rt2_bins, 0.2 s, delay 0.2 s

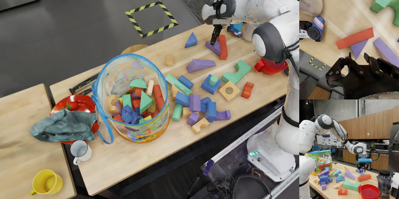R 567 -201 65, -1 1 -100, -51 86 2, 54. Camera 83 585 1030, 36 -26 -89, -59 -81 0

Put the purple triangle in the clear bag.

0 128 128 128 128 128 128 99
